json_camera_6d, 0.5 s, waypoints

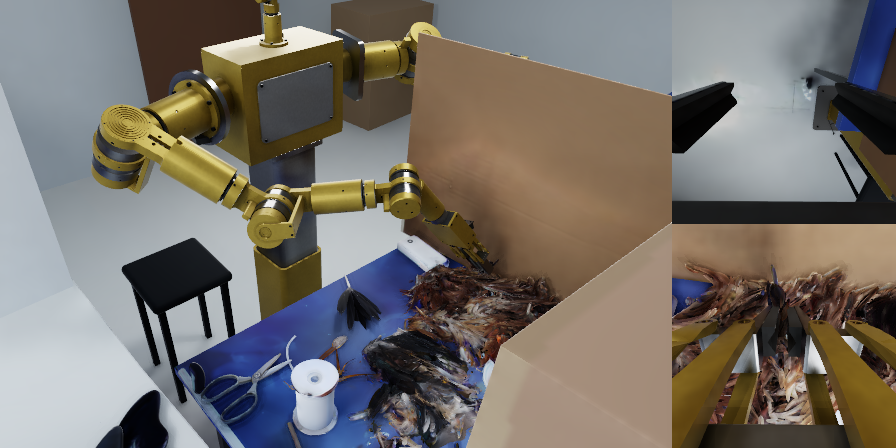R 369 108 1342, 61 55 57, 61 15 -78, 8. L 481 -91 1591, 2 82 58, -74 40 -55, 91. Camera 966, 0 -83 -56
{"right": {"position": [0.369, 0.108, 1.342], "rotation": [0.516, -0.821, 0.245, 0.605, 0.147, -0.782], "gripper": 0.008}, "left": {"position": [0.481, -0.091, 1.591], "rotation": [0.676, 0.417, -0.607, -0.736, 0.400, -0.546], "gripper": 0.091}}

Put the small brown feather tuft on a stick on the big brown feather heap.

{"right": {"position": [0.377, 0.127, 1.359], "rotation": [0.510, -0.820, 0.260, 0.613, 0.134, -0.778], "gripper": 0.003}, "left": {"position": [0.481, -0.091, 1.591], "rotation": [0.676, 0.417, -0.607, -0.737, 0.399, -0.546], "gripper": 0.091}}
